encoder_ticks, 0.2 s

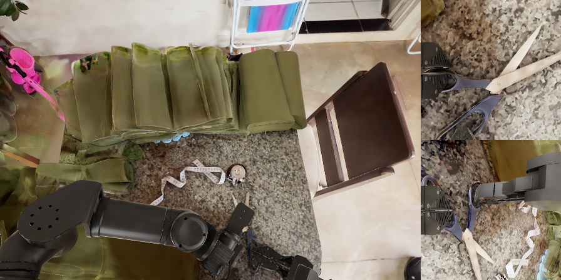R joints 71 -42 -27 -134 -16 5 41, 214 -234 30, 38 66 -65, 87 -50 0, 0. L joints -80 3 -108 -98 154 27 72, 238 -135 14, 0 0 -100, -63 -78 0, 8. Camera 253 -93 868, 37 -2 -93, -6 -100 0
2850,1569,1744,521,1864,2106,2512,0,1133,2079,822,935,3799,2350,2869,8

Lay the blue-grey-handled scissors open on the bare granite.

2859,1571,1731,517,1864,2117,2511,0,1133,2079,822,934,3800,2349,2870,20
